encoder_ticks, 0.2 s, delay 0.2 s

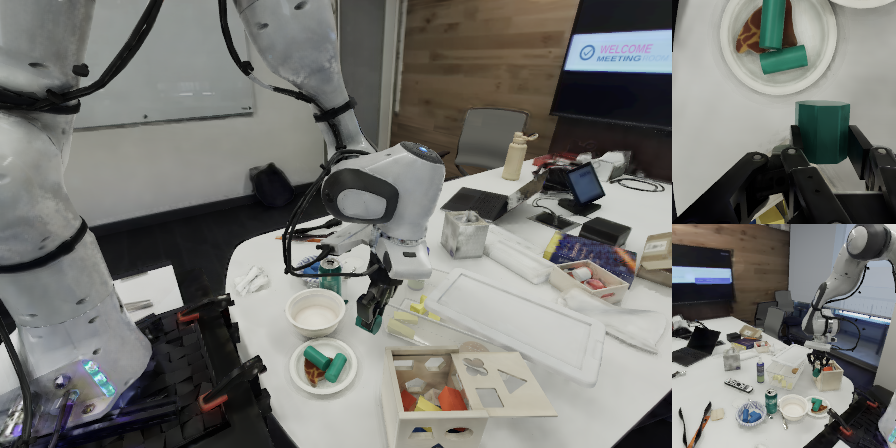R joints 0 26 -14 -135 24 150 32, 450 -113 175, -11 14 -98, 93 37 -5, 37. Camera 133 -493 636, 46 76 -46, 85 -52 0
2046,2341,1888,512,2320,3757,2414,37

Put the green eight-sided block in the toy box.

1976,2326,1860,548,2318,3711,2382,0
